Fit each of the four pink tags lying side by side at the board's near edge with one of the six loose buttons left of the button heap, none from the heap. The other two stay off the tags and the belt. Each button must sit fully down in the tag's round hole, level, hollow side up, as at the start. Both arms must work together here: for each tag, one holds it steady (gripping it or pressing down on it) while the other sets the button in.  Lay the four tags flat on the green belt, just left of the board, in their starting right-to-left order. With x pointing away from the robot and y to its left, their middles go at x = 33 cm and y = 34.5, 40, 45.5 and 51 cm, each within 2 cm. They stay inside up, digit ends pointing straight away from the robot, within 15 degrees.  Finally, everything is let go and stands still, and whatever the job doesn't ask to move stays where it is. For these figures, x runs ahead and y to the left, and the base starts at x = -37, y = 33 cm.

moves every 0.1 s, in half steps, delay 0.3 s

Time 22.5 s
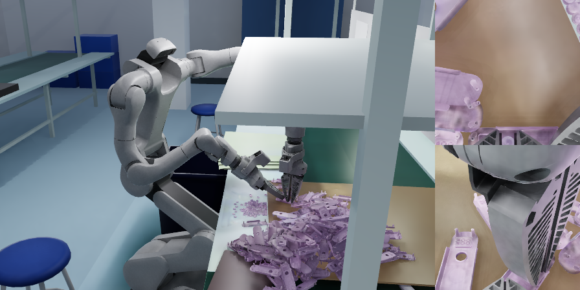C520 R568697635576564508510500401000e427661630 L573699630499600499414500552010e543561689 E500542

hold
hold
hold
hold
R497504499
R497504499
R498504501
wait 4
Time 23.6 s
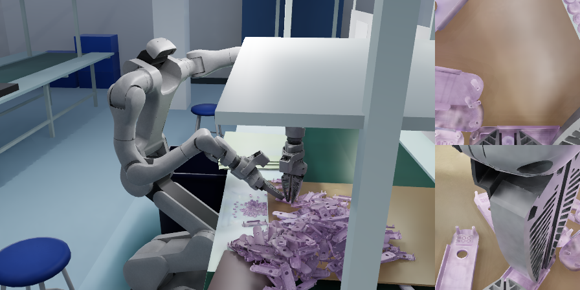C520 R567697635576564508510500401000e426661630 L573699630499600500414500552010e543561689 E500542

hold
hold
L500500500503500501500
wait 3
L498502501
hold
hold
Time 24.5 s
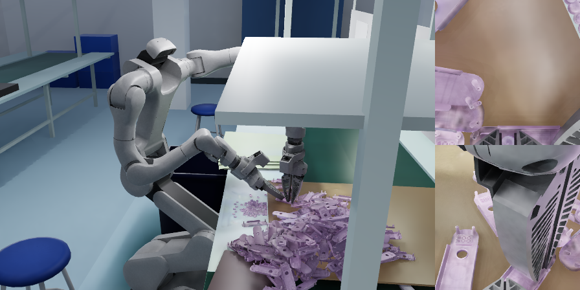C520 R567698635576564508510500401000e426661630 L574699630499600500414499552010e543561688 E500542

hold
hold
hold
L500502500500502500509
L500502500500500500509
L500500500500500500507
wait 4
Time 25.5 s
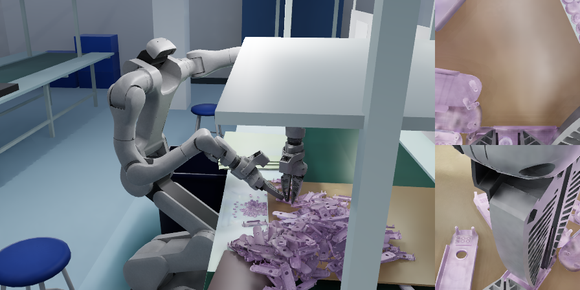C520 R567697635576564507510499401000e426661630 L573699630499600501415499552016e542561688 E500542

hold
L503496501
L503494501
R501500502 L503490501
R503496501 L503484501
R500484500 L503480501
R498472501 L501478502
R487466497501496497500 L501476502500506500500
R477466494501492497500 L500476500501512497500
